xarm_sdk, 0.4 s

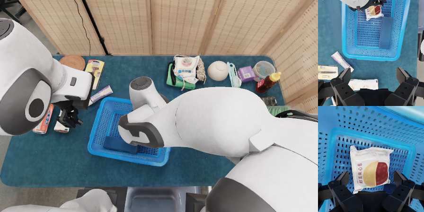R 342 67 49, -23 -4 -97, -96 -15 24, 85. L 329 262 323, 1 0 -100, -100 -3 -1, 85. Camera 163 -5 839, 36 4 -93, 11 -99 0
right.set_servo_cartesian([341.9, 67.2, 49.0, 166.3, -0.3, -81.0])
right.set_gripper_position(849)
left.set_servo_cartesian([329.1, 261.9, 323.4, -179.6, 0.0, -88.3])
left.set_gripper_position(849)

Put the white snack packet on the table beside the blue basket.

right.set_servo_cartesian([329.5, 66.8, 30.0, 167.5, -0.1, -80.9])
